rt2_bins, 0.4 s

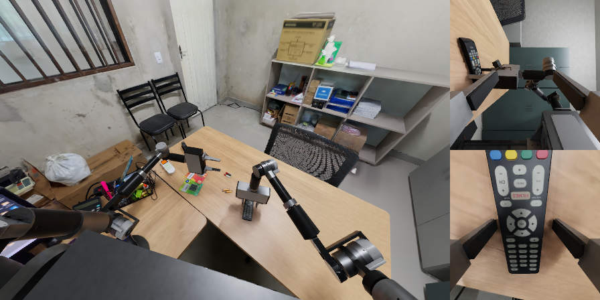R 538 -14 20, 4 0 -100, -1 -100 0, 68. L 604 176 207, 1 -100 0, 0 0 100, 68. Base. Head 14 43. Camera 139 20 767, 71 18 -68, 24 -97 0

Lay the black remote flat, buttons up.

0 128 122 174 125 129 127 45 128 128 128 128 128 128 46 128 128 128 128 128
